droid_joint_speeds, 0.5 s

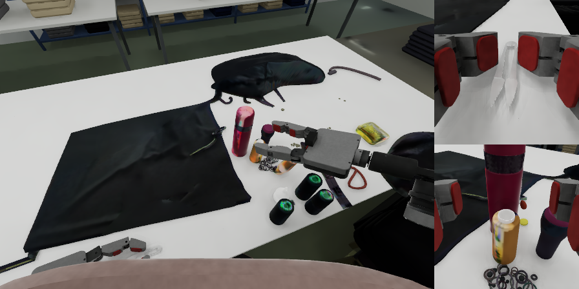R joints -89 30 -140 115 -7 3 -138, 515 -178 163, 57 75 -35, 80 -60 0, 106. L joints -28 -67 76 -113 -118 61 122, 170 211 19, 45 -84 -29, -88 -46 -4, 17. Torso joints 18. Base. Camera 80 -2 677, 61 0 -79, 0 -100 0

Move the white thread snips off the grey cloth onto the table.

[0.06, 0.04, -0.06, -0.02, 0.00, -0.03, 0.00, 0.00, 0.00, 0.00, 0.00, 0.00, 0.00, 0.00, 0.00, 0.47, 0.000, 0.000, 0.000, 0.000]
